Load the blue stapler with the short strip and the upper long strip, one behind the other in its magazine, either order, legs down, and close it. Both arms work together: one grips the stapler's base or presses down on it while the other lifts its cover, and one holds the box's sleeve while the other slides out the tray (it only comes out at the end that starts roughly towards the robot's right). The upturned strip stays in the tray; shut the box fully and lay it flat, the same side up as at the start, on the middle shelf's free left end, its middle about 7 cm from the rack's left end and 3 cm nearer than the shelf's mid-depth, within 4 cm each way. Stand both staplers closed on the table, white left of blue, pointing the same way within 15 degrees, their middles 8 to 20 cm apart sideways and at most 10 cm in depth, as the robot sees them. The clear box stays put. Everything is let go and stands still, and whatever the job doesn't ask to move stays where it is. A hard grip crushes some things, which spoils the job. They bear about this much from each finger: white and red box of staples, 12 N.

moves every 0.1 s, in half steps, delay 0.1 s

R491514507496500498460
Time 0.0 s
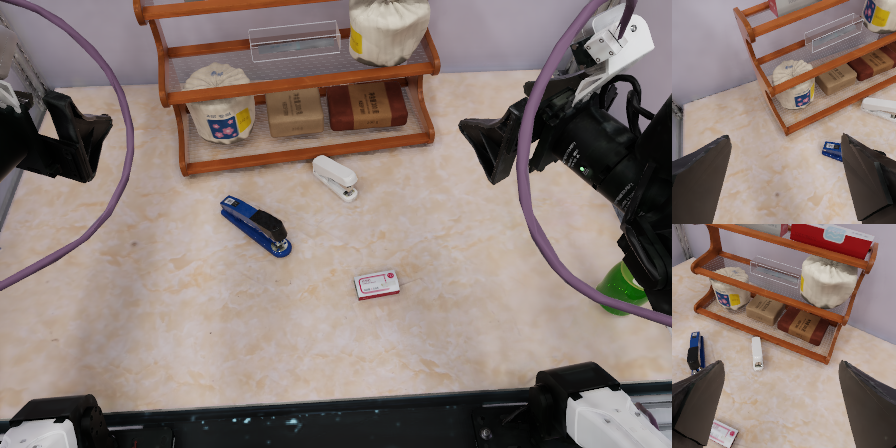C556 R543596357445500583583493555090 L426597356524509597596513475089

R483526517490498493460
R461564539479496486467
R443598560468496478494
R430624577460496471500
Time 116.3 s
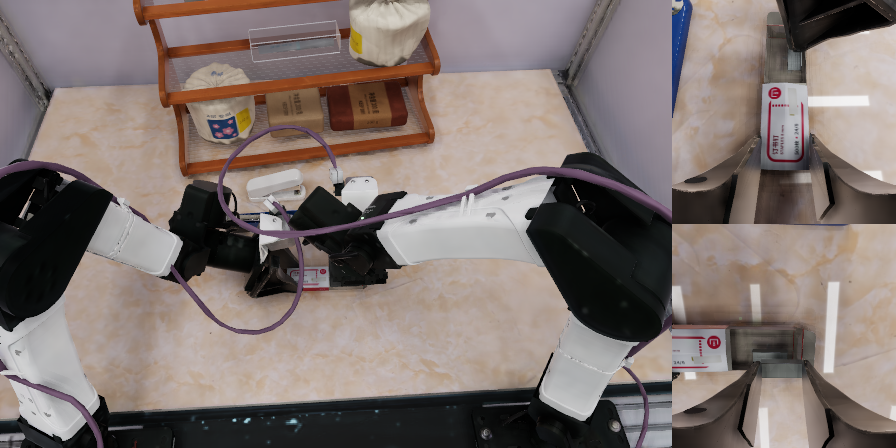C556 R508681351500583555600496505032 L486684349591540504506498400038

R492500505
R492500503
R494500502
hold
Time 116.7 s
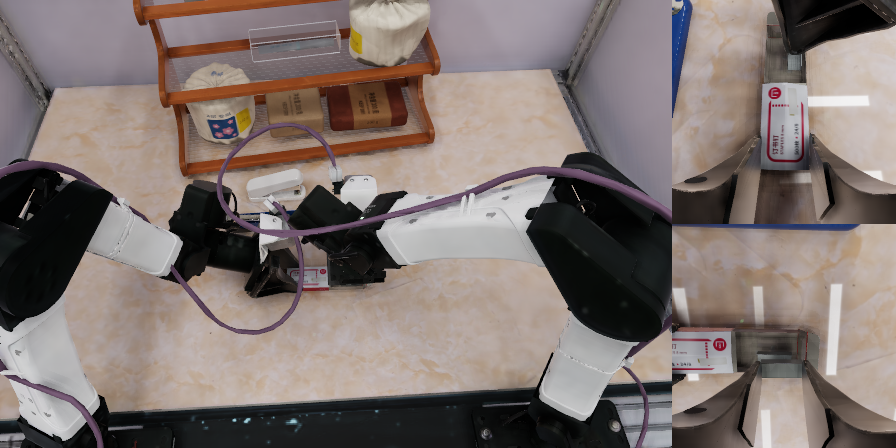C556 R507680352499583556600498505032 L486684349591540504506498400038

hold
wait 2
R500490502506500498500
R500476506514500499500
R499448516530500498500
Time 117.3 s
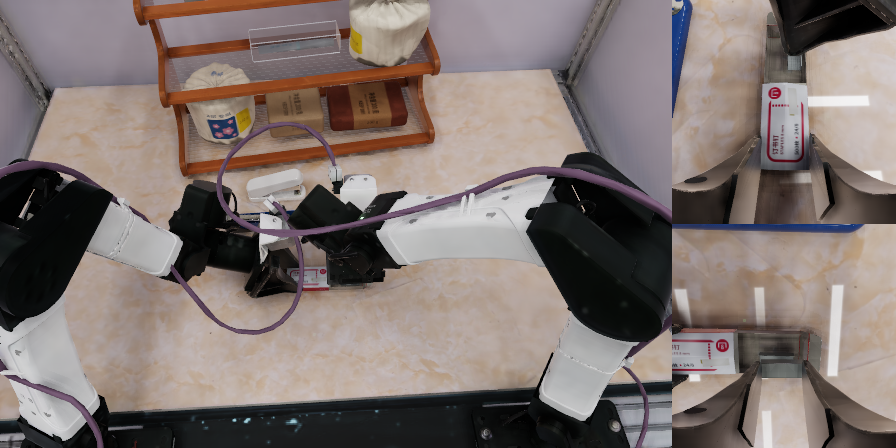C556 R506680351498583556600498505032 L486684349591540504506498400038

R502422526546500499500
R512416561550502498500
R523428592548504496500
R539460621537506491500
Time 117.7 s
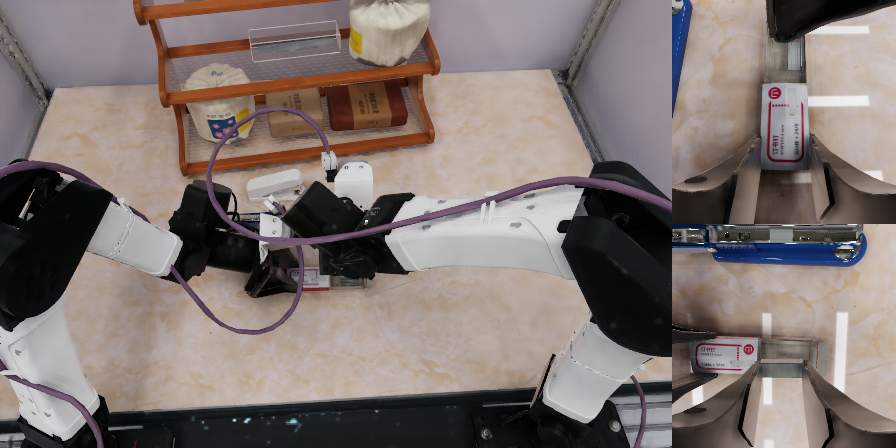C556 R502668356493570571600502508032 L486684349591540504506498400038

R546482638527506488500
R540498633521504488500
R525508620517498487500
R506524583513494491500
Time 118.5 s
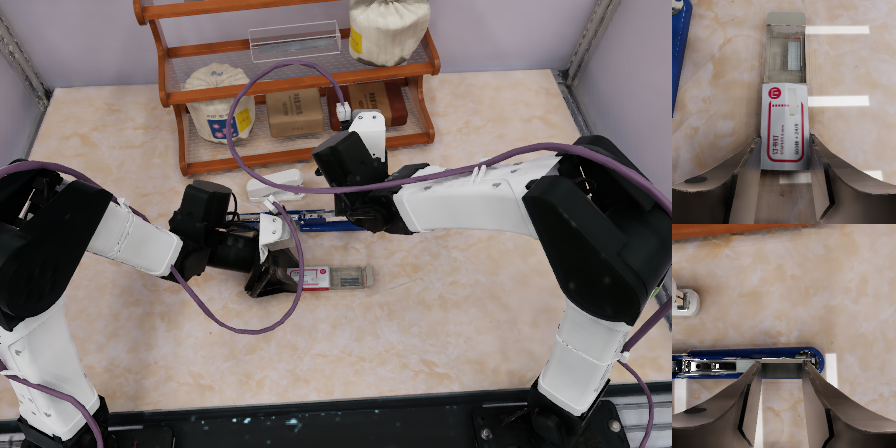C556 R508669382498559581600498504032 L486684349591540504506498400038

R510534499
R514534495496498494500
R516534495496498494500
R517536493495498492500
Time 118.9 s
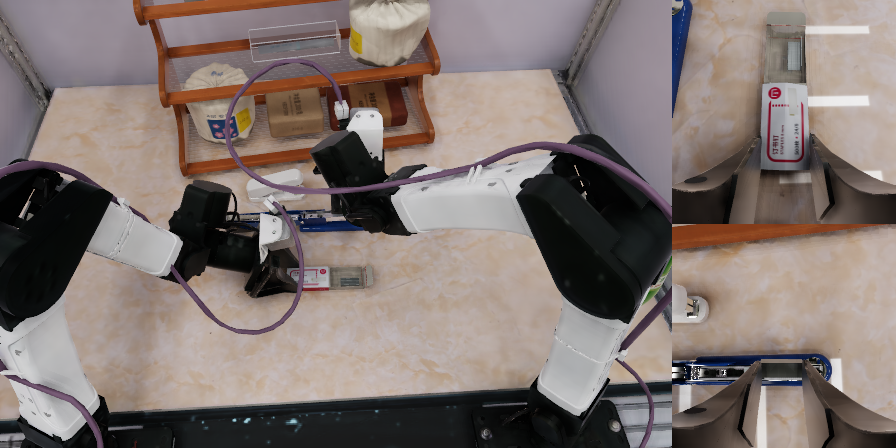C556 R507668383497557582600500504032 L486684349591540504506498400038

R519538491495498492500
R517536491495498492500
R513524493496500494500
R504508498
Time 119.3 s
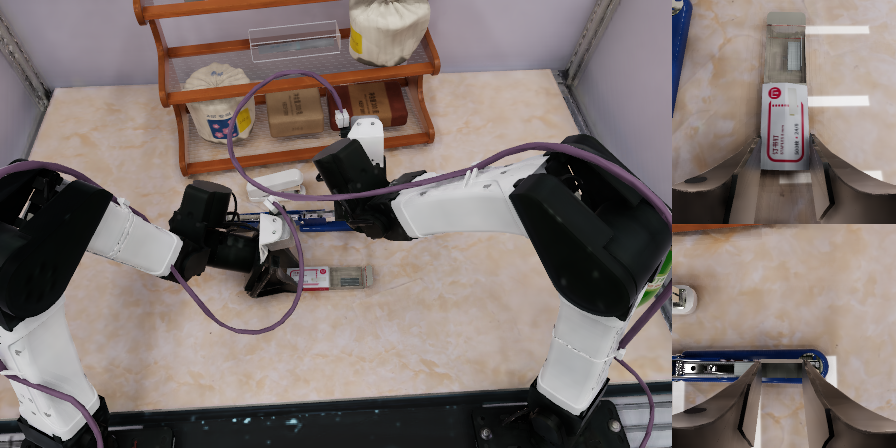C556 R509673382498559580600496506032 L486684349591540504506498400038

R498496502
R498494502
R500496502
R500496502
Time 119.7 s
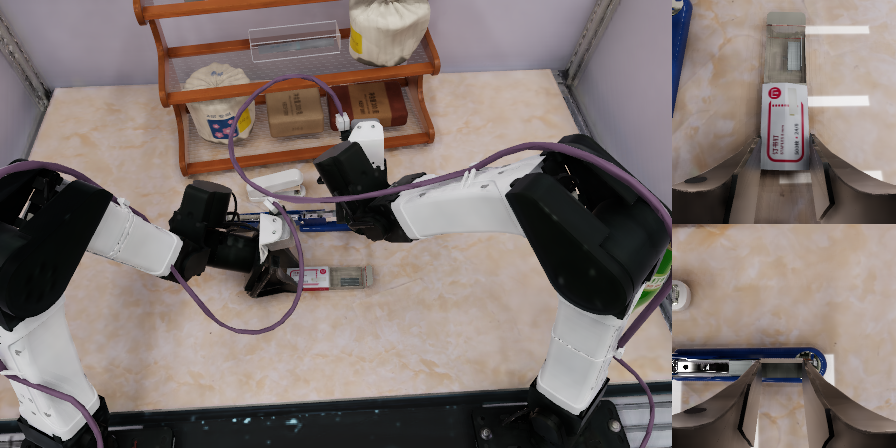C556 R509673382498559581600496506032 L486684349591540505506498400038

R500496502
hold
hold
hold
R500496502
hold
hold
hold
R502496502
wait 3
R502500502
R502504502
R502506500
R502510500
R502512500
R502516500
R502518498
R504520494
R505518492
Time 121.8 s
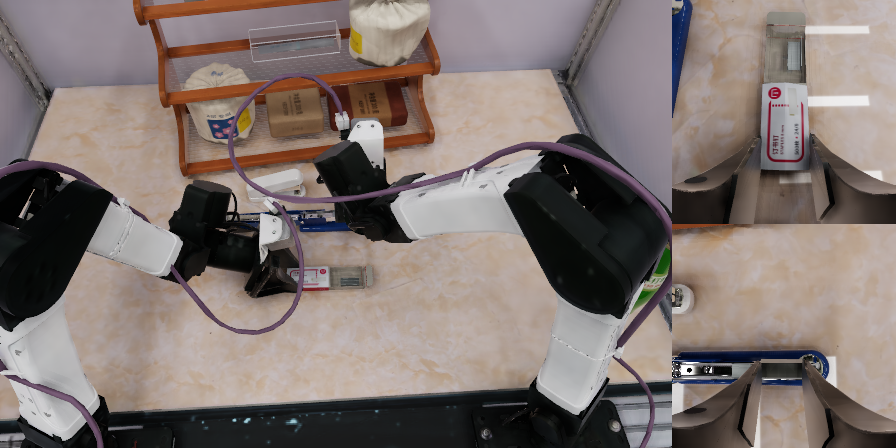C556 R509674382498558581600497505032 L486684349591540505506498400038

R507516490
R507518488
R509518489
R509518489
R509518489
R507516490
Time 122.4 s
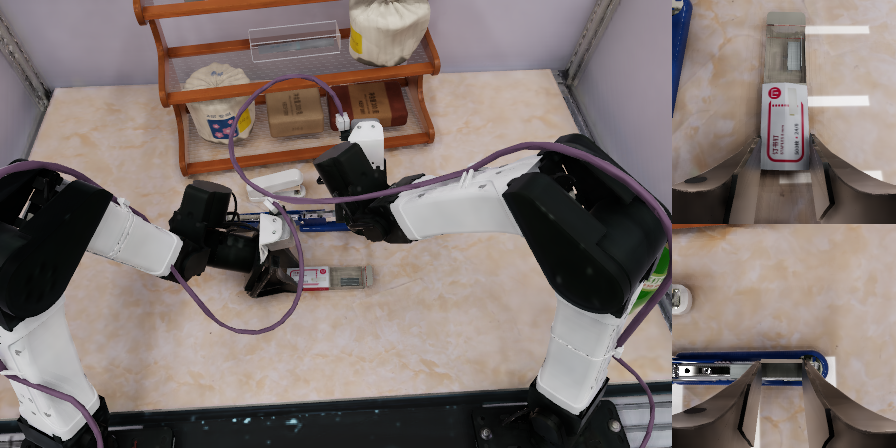C556 R509674382498558581600496505032 L486684349591540505506498400038

R507516490
R507514490
R502508494
R500504498
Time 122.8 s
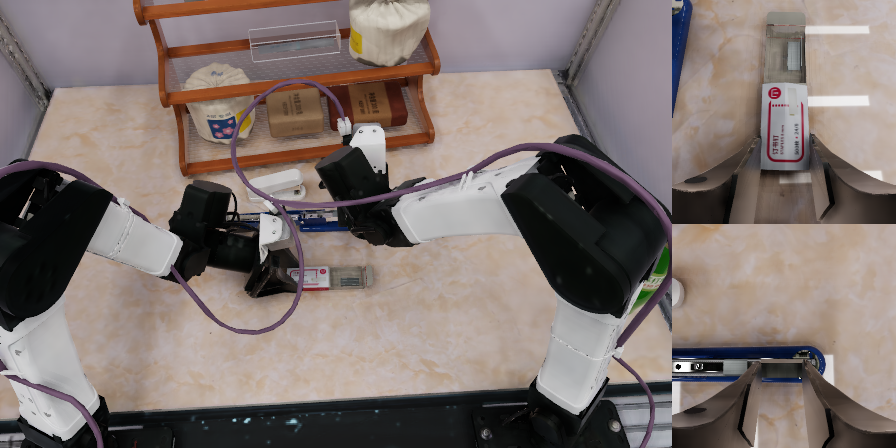C556 R510676381499559581600495505032 L486684349591540505506498400038

R496500500
hold
R498502498
R498504498
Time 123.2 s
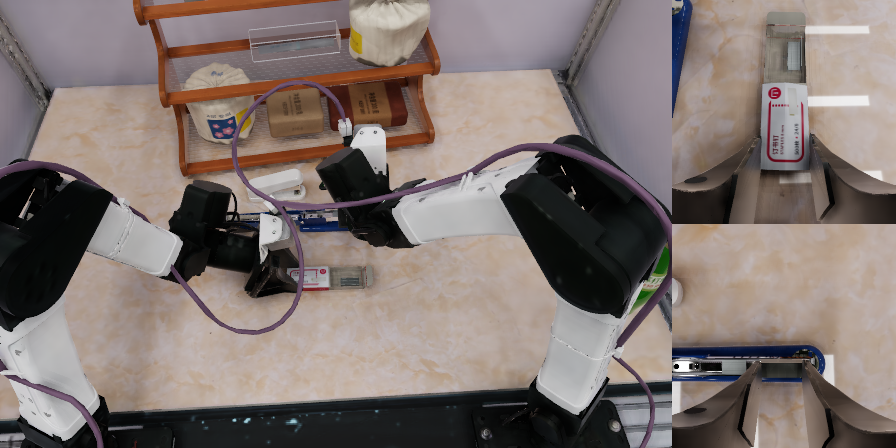C556 R510676381499559581600496505032 L486684349591540505506498400038

R498508500
R498510500
R498512500
R500512498
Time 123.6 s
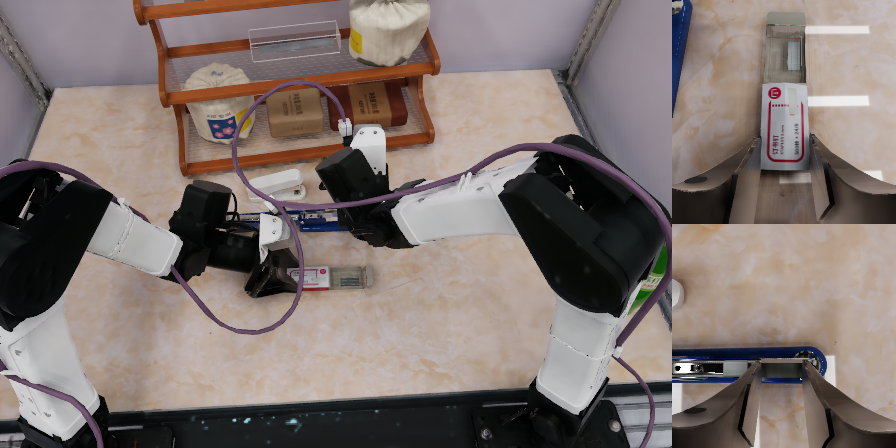C556 R510676382499559581600496505032 L486684349591540505506498400038

R500510500
R500508500
R500508500
R500508500
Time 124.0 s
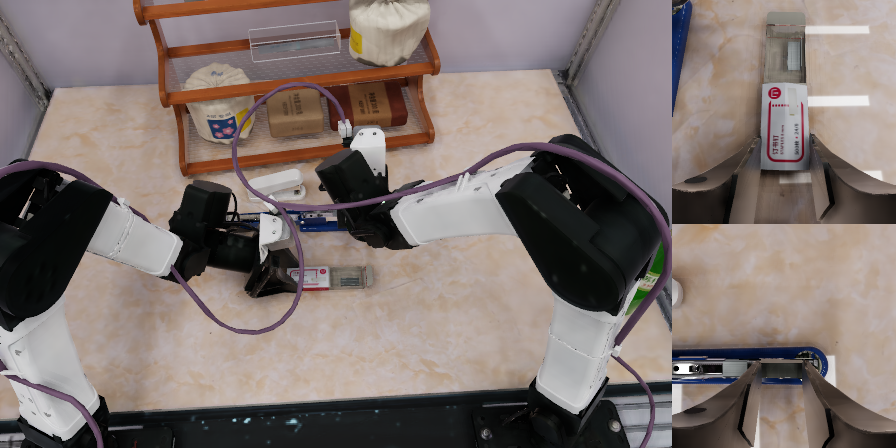C556 R510676382499558581600496504032 L486684349591540505506498400038

R502508500
R502508498
R502508498
R502506498
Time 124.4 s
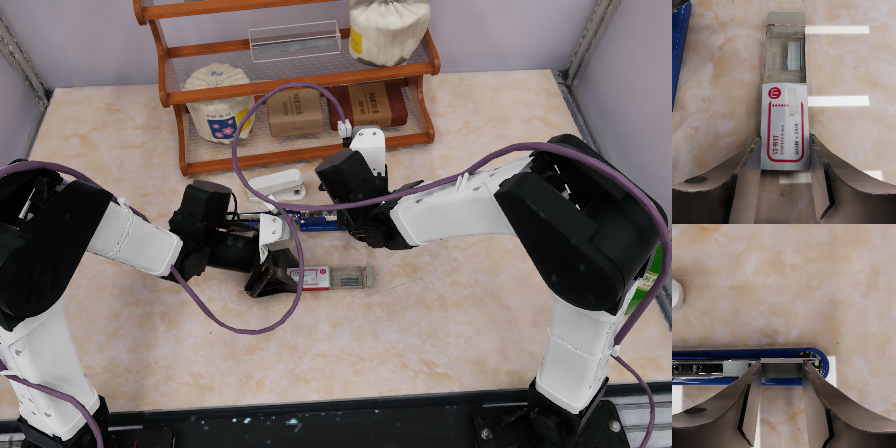C556 R510677382498558581600496504032 L486684349591540505506498400038

R502506498
R502506498
R502506498
R502506498
R502506498
R502504498
R502502498
R502498498
R502494500
R502484500
R502476502
R502466502
R502456504
R500464504
R497468508
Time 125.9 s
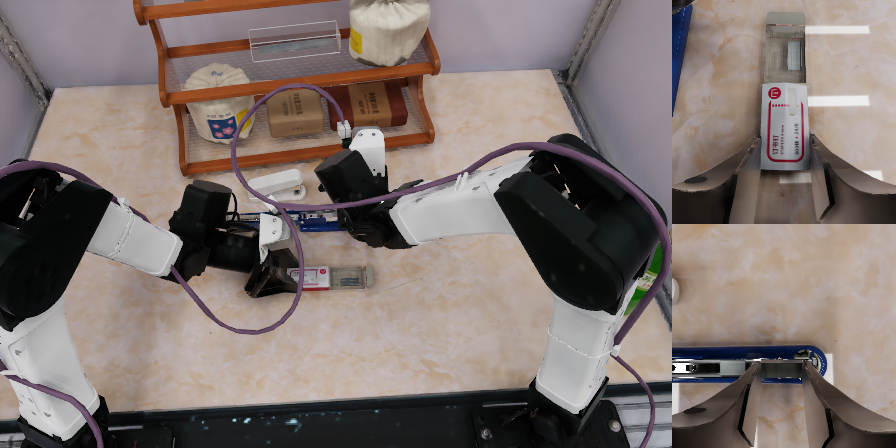C556 R510677381500560580600494505032 L486684349591540505506498400038

R495468508
R495466508
R493466508
R493466508
R495466510
R495466510
R495466508
R493468508
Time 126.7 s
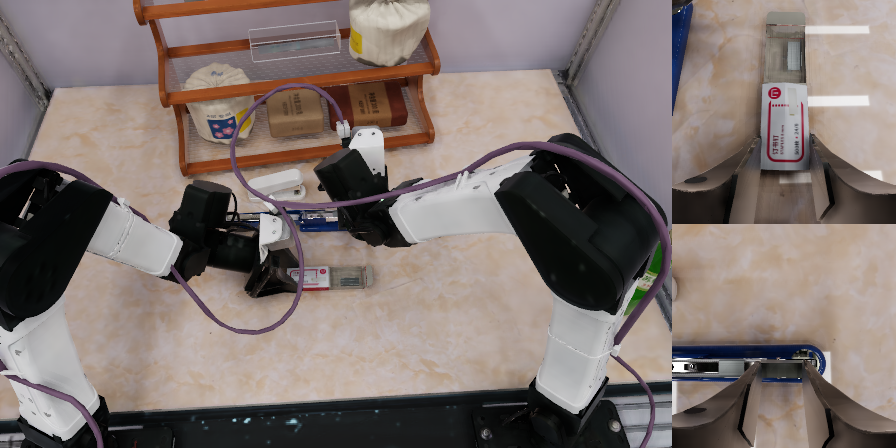C556 R511677381500560580600494505032 L486684349591540505506498400038

R492472505504498506500
R489478507504498506500
R491486507504498504500
R494494506
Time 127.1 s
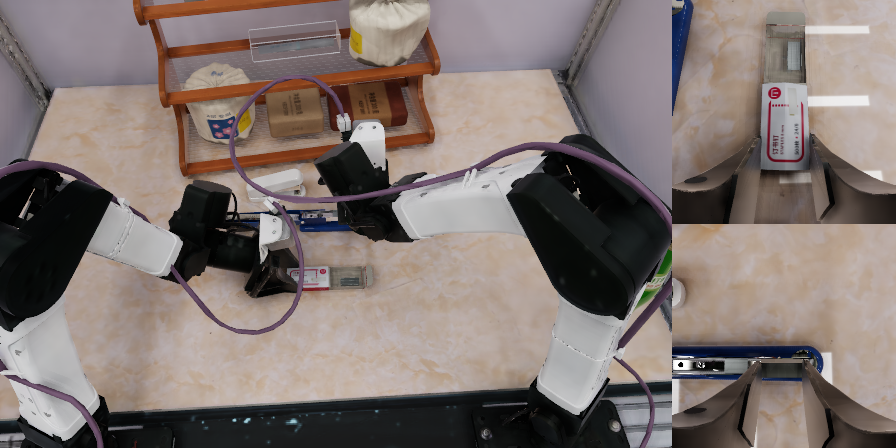C556 R510673382499560580600495505032 L486684349591540505506498400038

R498500504
R498500504
R498500504
R498500504
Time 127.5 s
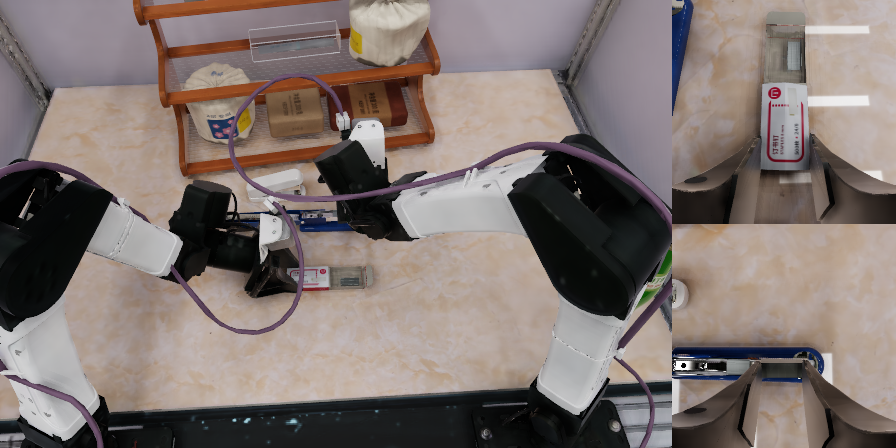C556 R510673382498560580600495506032 L486684349591540505506498400038

hold
hold
hold
hold
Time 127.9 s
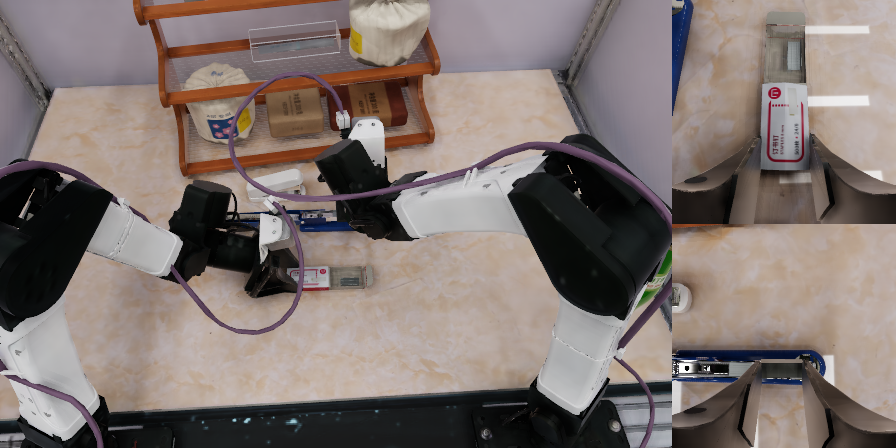C556 R509673382498559581600496506032 L486684349591540505506498400038

R500504498
R502504498
R502504498
R502504498
R502504498
R502508498
R504514496498502500500
R504518496
R504522494
R504526494
R507530492
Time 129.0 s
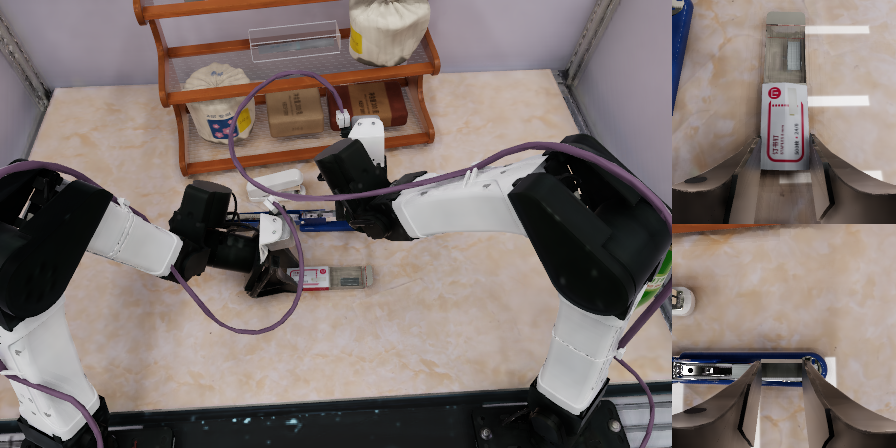C556 R509672383497558582600497506032 L486684349591540505506498400038

R507532490
R509536487494502496500
R511536483494502496500
R511536481494502496500
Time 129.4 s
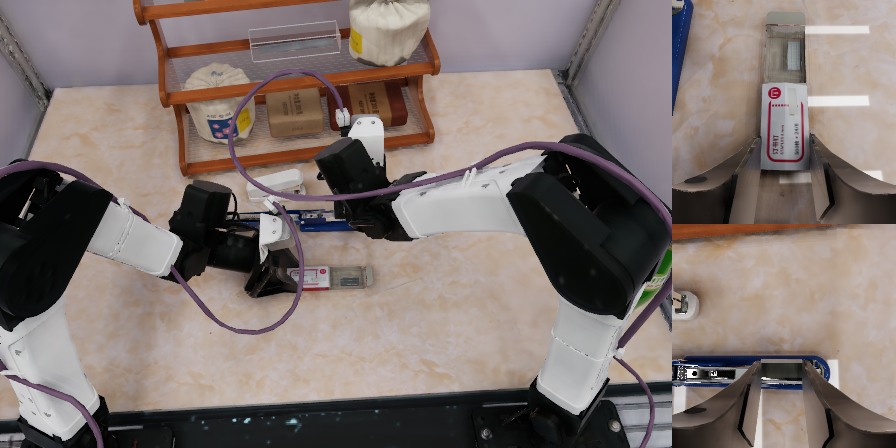C556 R508672383497557582600498506032 L486684349591540505506498400038

R513534481494502496500
R513534481494504496500
R513532483494504496500
R513530483494504496500
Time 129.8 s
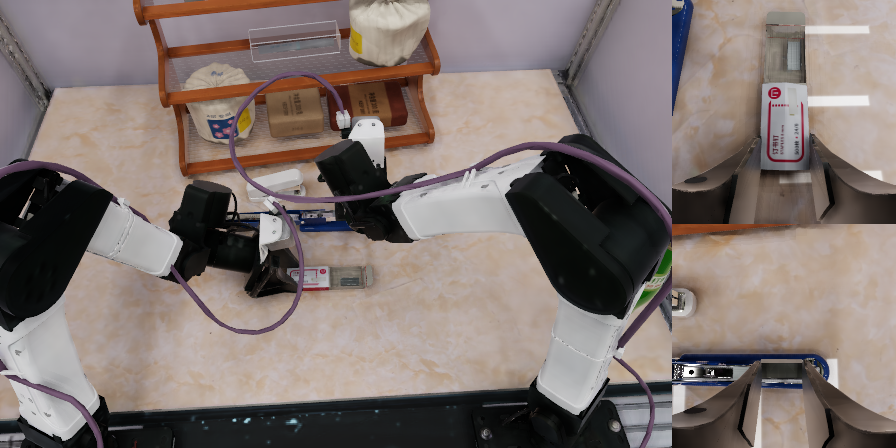C556 R509673383497557582600498505032 L486684349591540505506498400038

R513530483494502496500
R513530483494502496500
R511528485496502496500
R505518490
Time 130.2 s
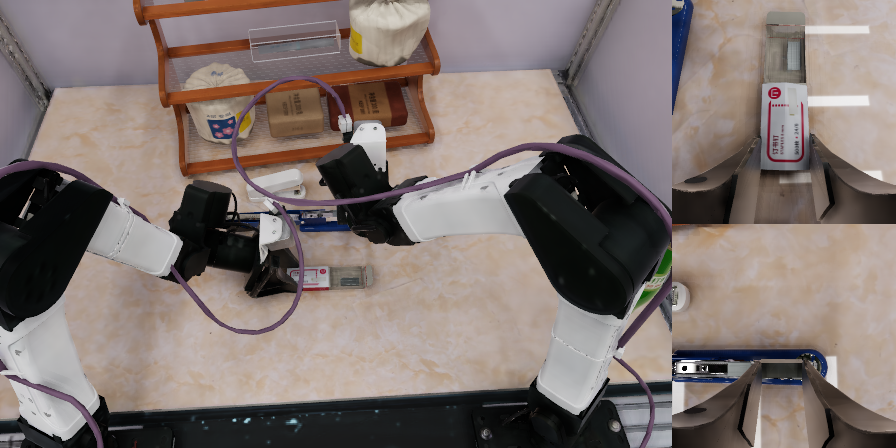C556 R510675381498559581600497505032 L486684349591540505506498400038

R500508496
hold
hold
hold
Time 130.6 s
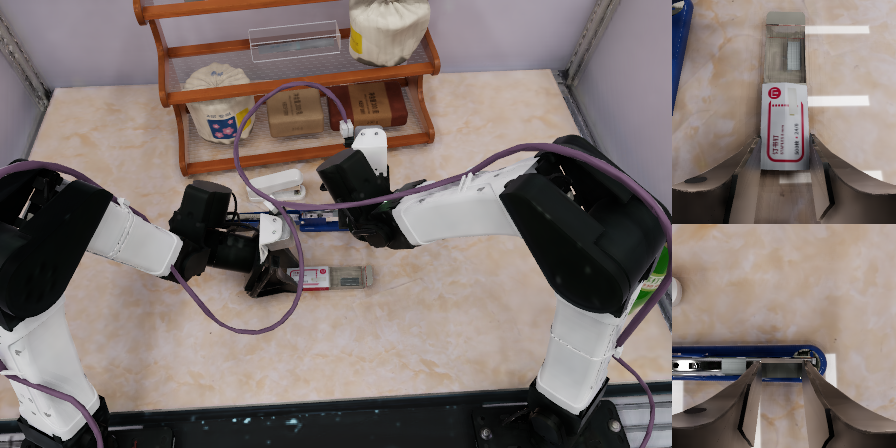C556 R510676381498559581600497504032 L486684349591540505506498400038

hold
R502504498
R502504498
R502506500
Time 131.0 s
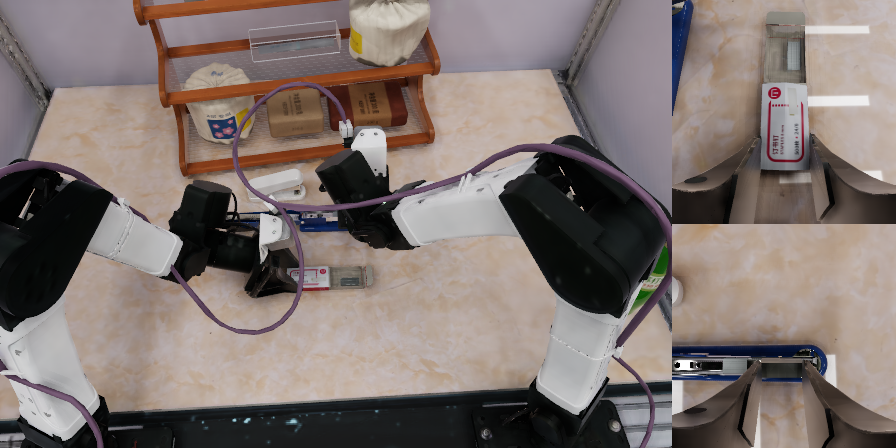C556 R510676381499559581600497504032 L486684349591540505506498400038

R502508500
R502508500
R502508500
R502508500
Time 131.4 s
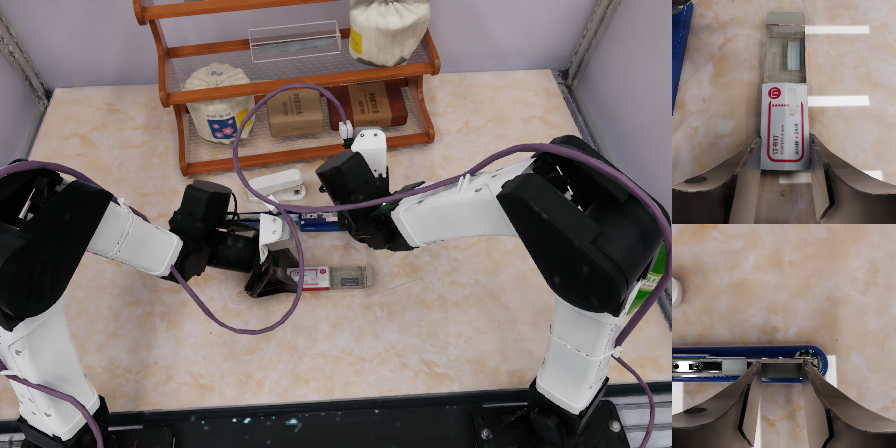C556 R510677381499558581600497504032 L486684349591540505506498400038

R502508500
R502506500
R502506500
R502504500
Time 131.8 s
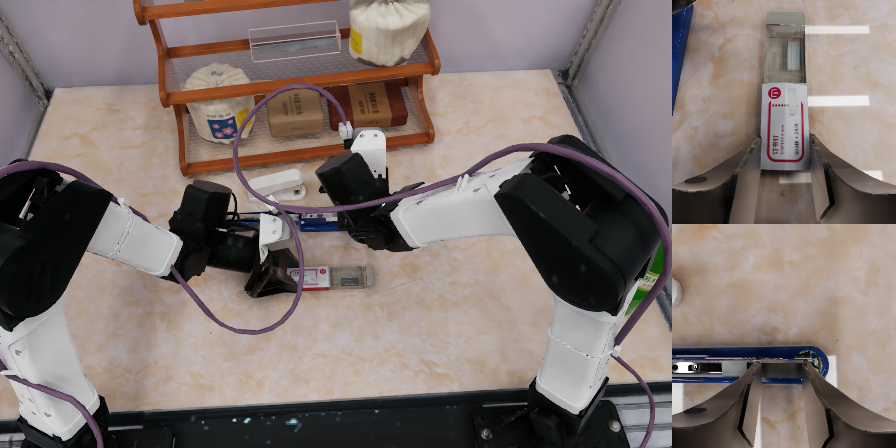C556 R510677381499558581600496504032 L486684349591540505506498400038

R502504500
R502504500
R502504500
R502504500
R502504500
R502504500
R502504500
R502504500
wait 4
R498502498
R498502498
hold
R500502498498500500514
R500502498498500500510
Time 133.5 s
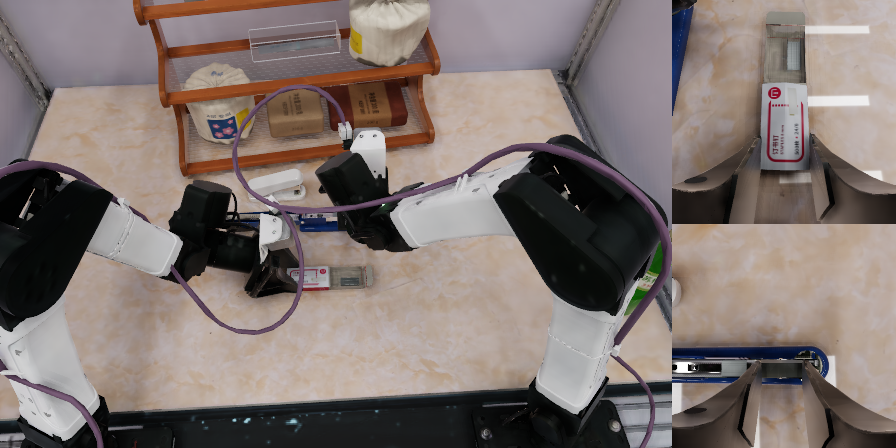C556 R510677381499559581600496504034 L486684349591540505506498400038

R500502498498500500508
R500494500
R500494500
R500494500
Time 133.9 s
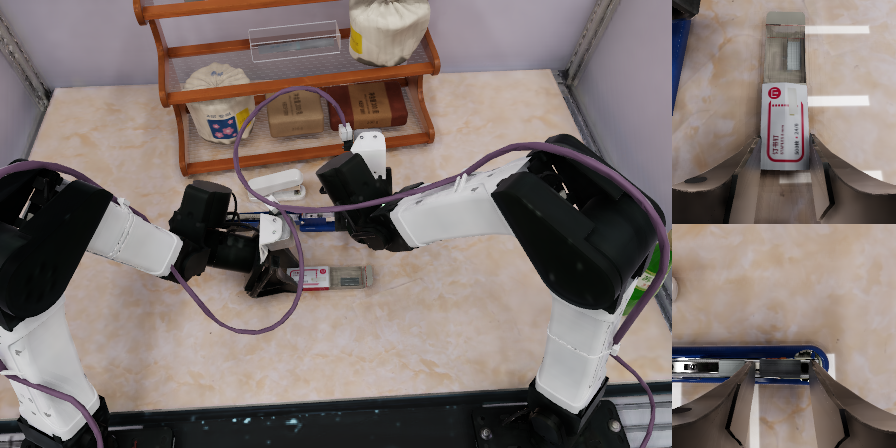C556 R510678381499559581600496504043 L486684349591540505506498400038

R500484500
R500474500
R507462492500488500500
R513452483500474500500
R527438466502446502500
R536430452504422504500
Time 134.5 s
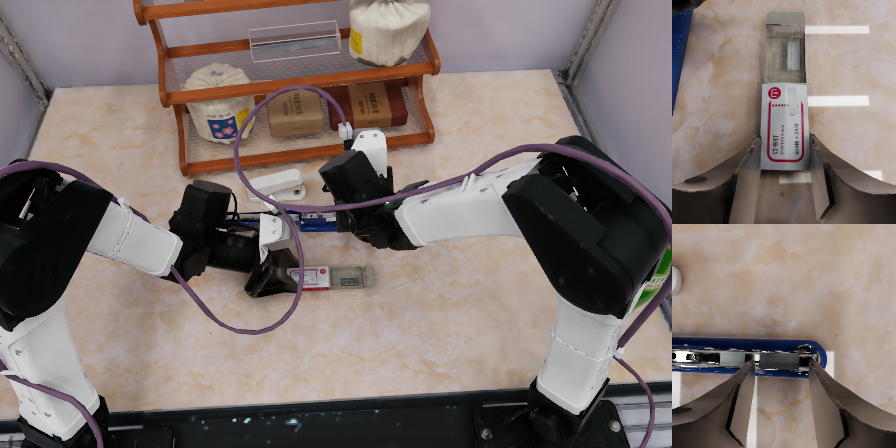C556 R512676378492563578599496513043 L486684349591540505506498400038

R524438448508402507500
R496444450513388513500
R470464446515376513500
R463482437513370513500
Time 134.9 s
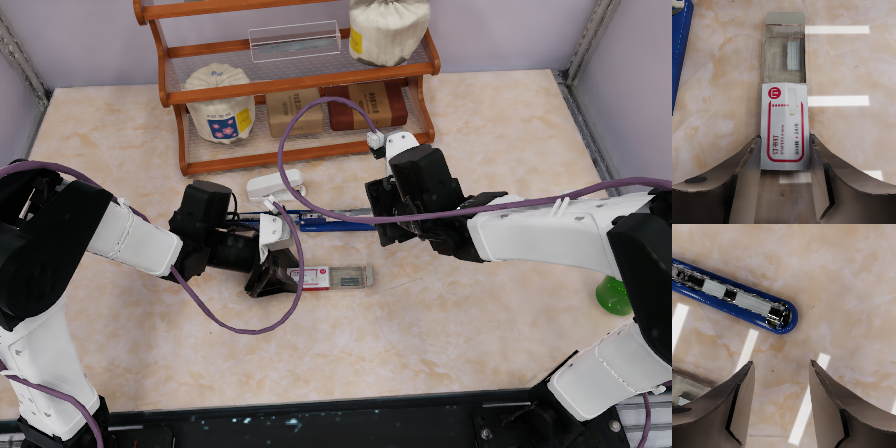C556 R521673369461566565586500552043 L486684349591540505506498400038

R459484433515368515500
R461482427515368517500
R466484421515370517500
R470488418513374517500
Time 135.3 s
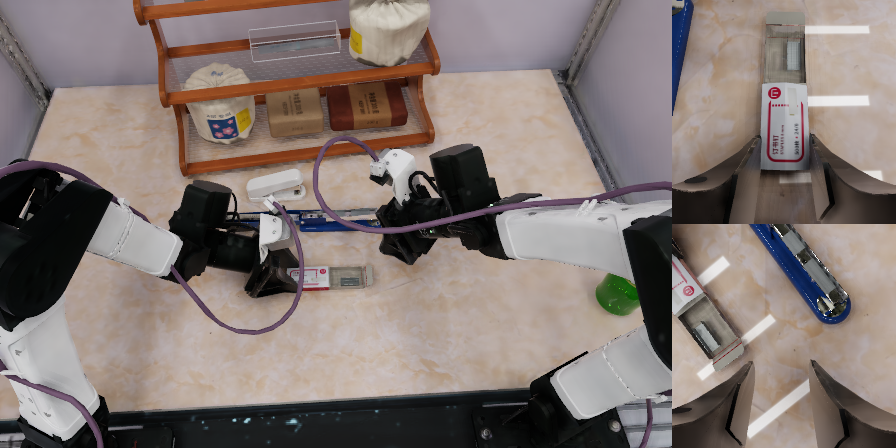C556 R520675359431564532545505589043 L486684349591540505506498400038

R469500436513394517500
R469506456513414519500
R470510472513442517500
R475510488513464517500
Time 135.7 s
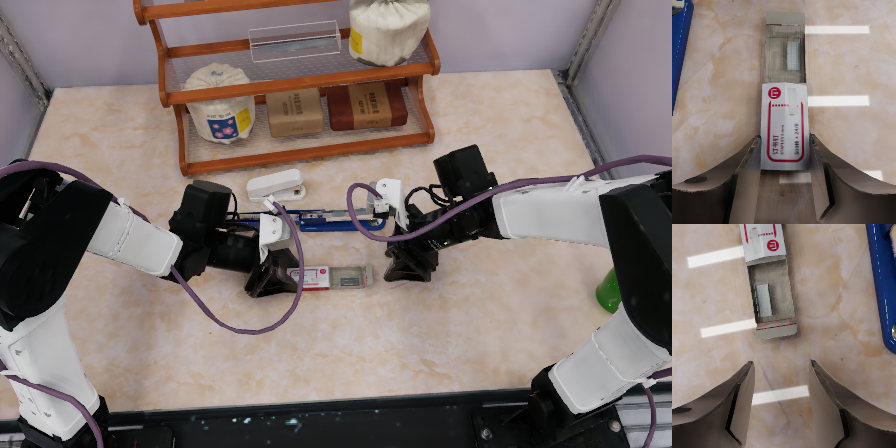C556 R518680350422563498505509600043 L486684349591540505506498400038

R476492504515480515500
R477480514515488515500
R479478514513490515500
R481478513513492515500
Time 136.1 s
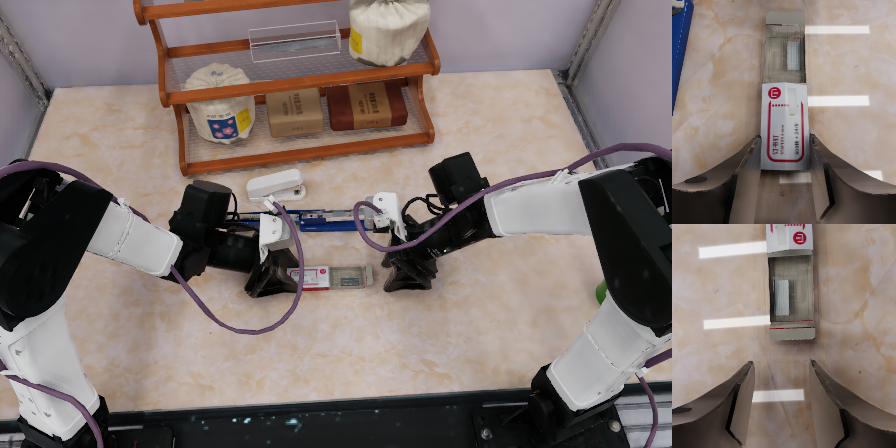C556 R518682349422562495499507600043 L486684349591540505506498400038

R481478513511492513500
R481478513511494513500
R485480511509494511500
R487484511507496509500
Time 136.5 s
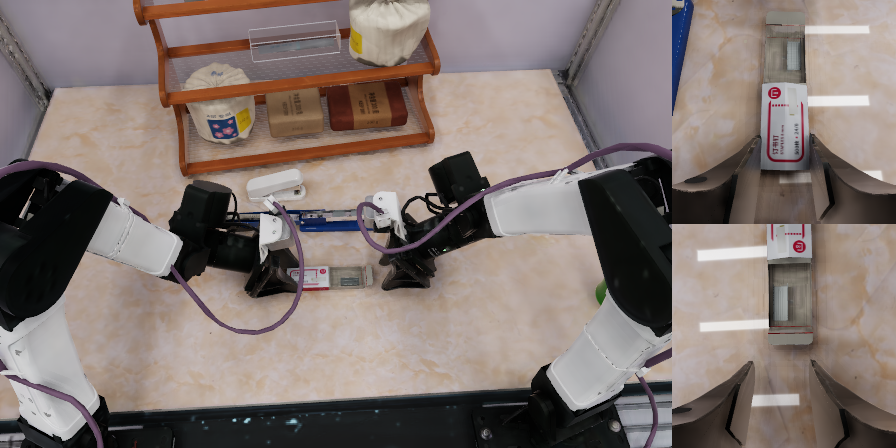C556 R516681349419559495497505600043 L486684349591540505506498400038

R491488507506498504500
R495492508
R498494506
R498494504
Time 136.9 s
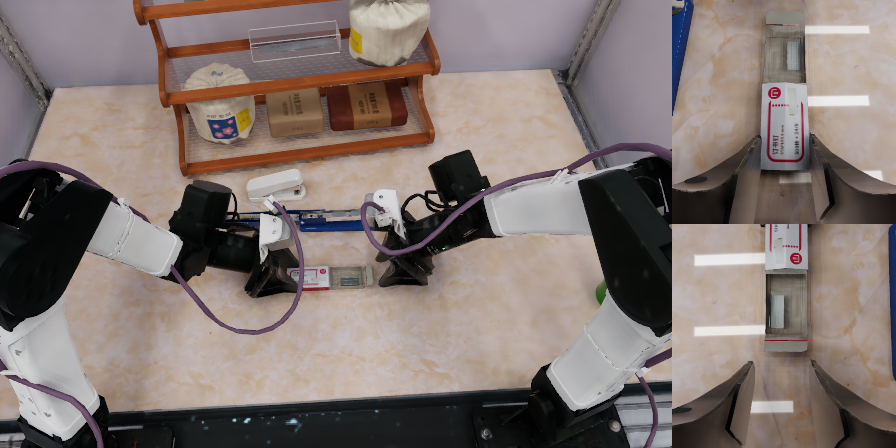C556 R516680350418557495496503600043 L486684349591540505506498400038

R498494504
R500496502
hold
hold
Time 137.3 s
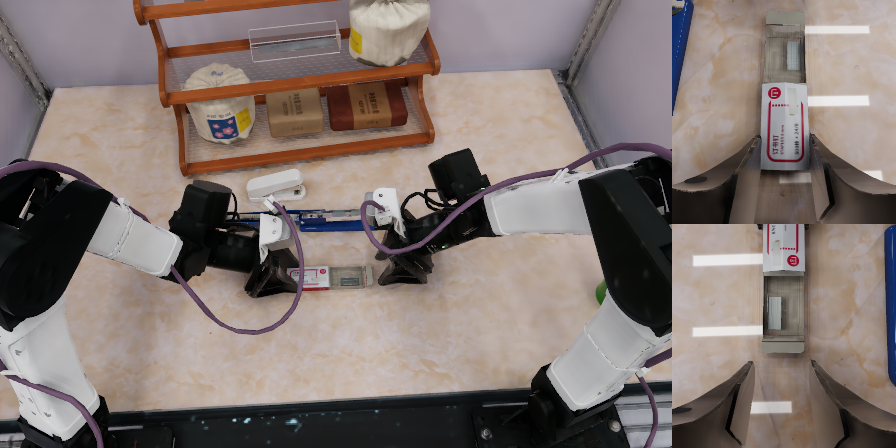C556 R515680350418557495496502600043 L486684349591540505506498400038

hold
R502508500500500500492
R504518498500500500492
R502526498500500500484
R502534496498500500484
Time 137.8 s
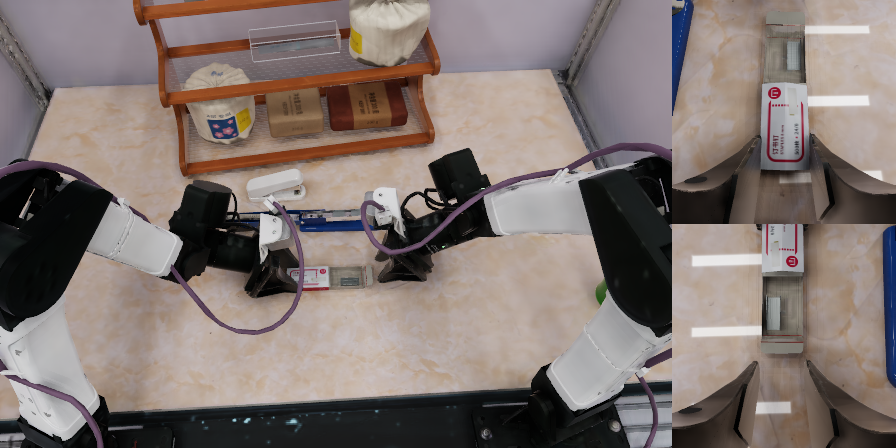C556 R515679351418557496496501600033 L486684349591540505506498400038

R503538492496500498484
R505540486494500498485
R501536482492500497487
R497532480492500497490
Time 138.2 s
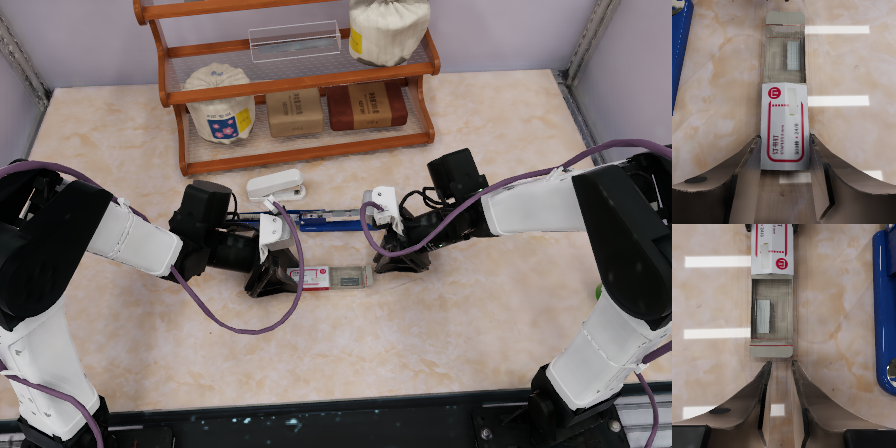C556 R514680353417556498496498600008 L486684349591540505506498400038

R494532477490500495493
R490532475488502495500
R490532477488502493500
R490530479488504493500
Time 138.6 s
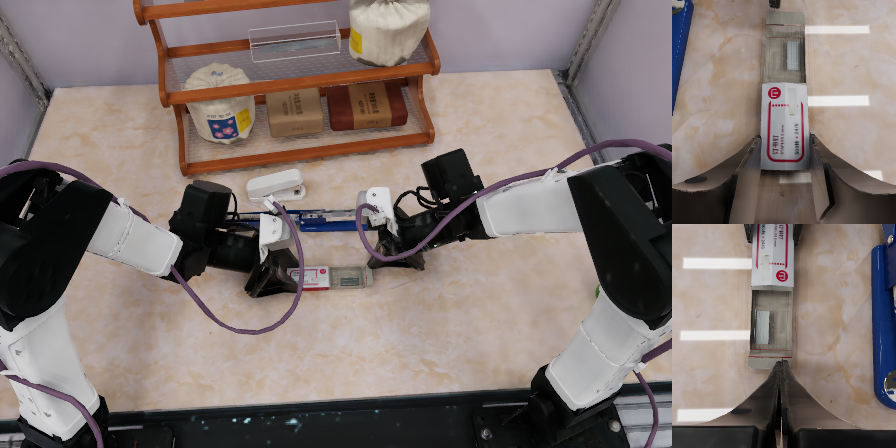C556 R511680352416554496494497600000 L486684349591540505506498400038

R493530483488504493500
R495528488491506491500
R499530490493506491500
R499528492493506491500
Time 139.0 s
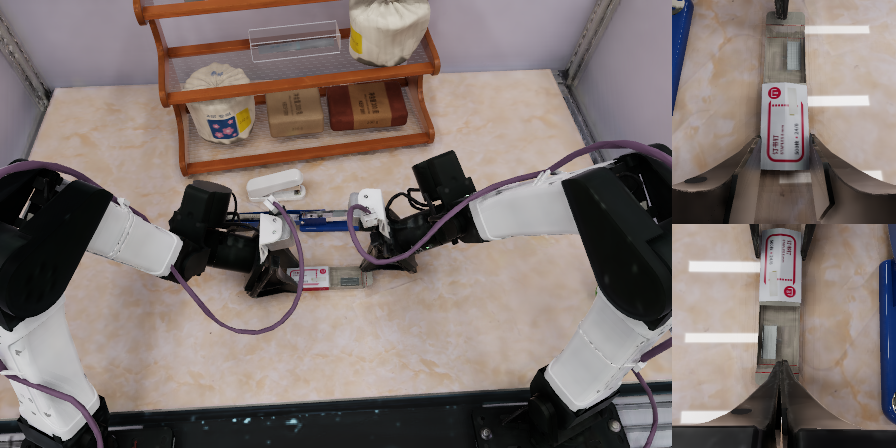C556 R508680351416554495493499600000 L486684349591540505506498400038

R502528494493506491500
R506528496493506491500
R508524497495506492500
R508520497495506492500
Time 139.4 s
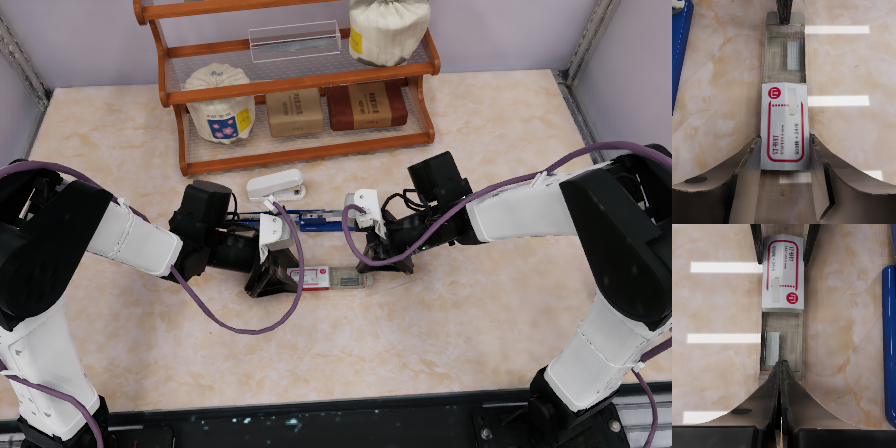C556 R507679350416554495494500600000 L486684349591540505506498400038

R510512497495506492500
R510506499495506492500
R510506499497506492500
R510504501497506492500
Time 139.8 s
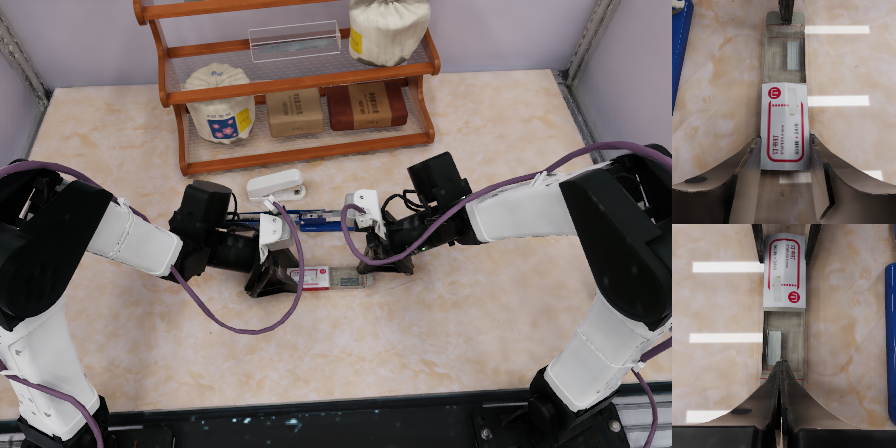C556 R508680350417555494494502600000 L486684349591540505506498400038

R508504503498504494500
R508504503498504494500
R508506503498504494500
R508506503498504494500
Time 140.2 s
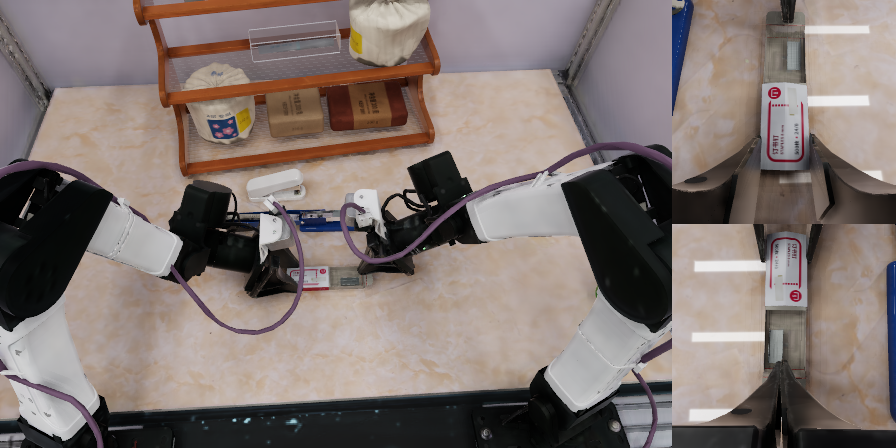C556 R508680350417555494494502600000 L486684349591540505506498400038

R506506502500504494500
R504504504
R502502502
hold
